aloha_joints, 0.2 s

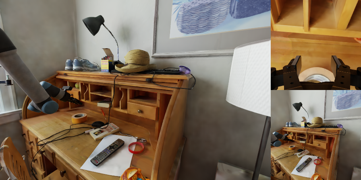R joints -180 -60 125 -208 -91 -5, 635 132 155, 80 -1 -60, 4 -100 8, 47. Camera 124 -753 444, 83 52 -18, 53 -85 1
[-3.139, -1.045, 2.181, -3.634, -1.584, -0.083, 0.55]

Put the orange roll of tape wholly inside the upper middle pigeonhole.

[-3.257, -1.120, 2.281, -3.450, -1.505, -0.104, 0.55]
